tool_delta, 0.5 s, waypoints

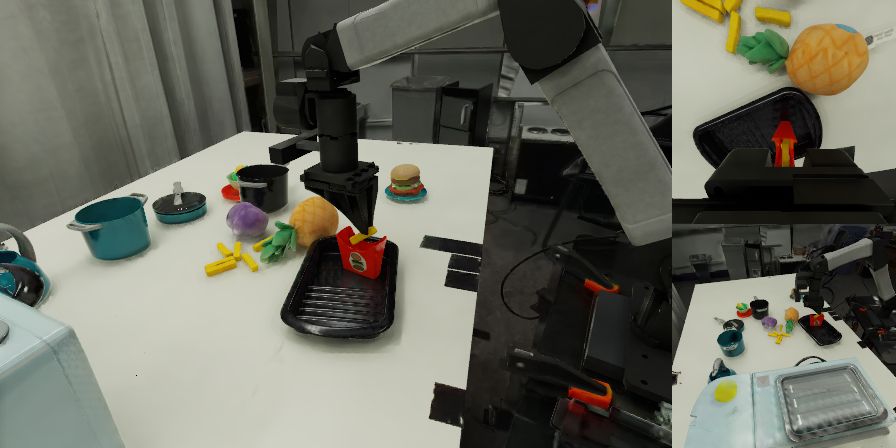R 35 288 535, 2 100 0, 56 -1 83, 9. Camera 380, -2 47 88, 100 4 0

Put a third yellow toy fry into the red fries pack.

R503500516500496500515
